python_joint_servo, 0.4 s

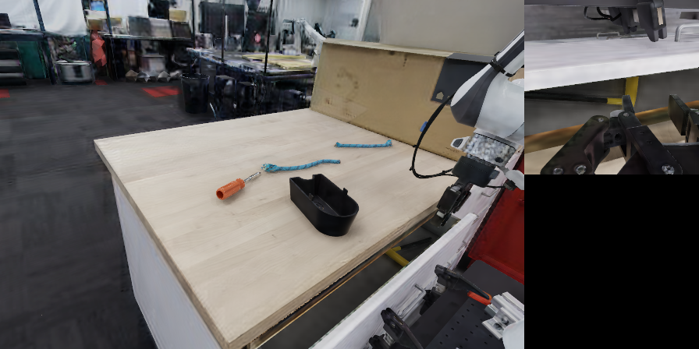R joints -22 -4 -15 -163 29 147 -66, 277 -155 -10, 6 32 -95, -3 95 31, 40. Camera 103 563 385, 68 -56 -47, -59 -80 8
arm.servo_j([-0.391, -0.064, -0.255, -2.847, 0.513, 2.565, -1.146])
arm.gripper.move(0.040)

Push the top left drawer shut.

arm.servo_j([-0.447, -0.076, -0.304, -2.861, 0.330, 2.587, -1.099])
arm.gripper.move(0.000)
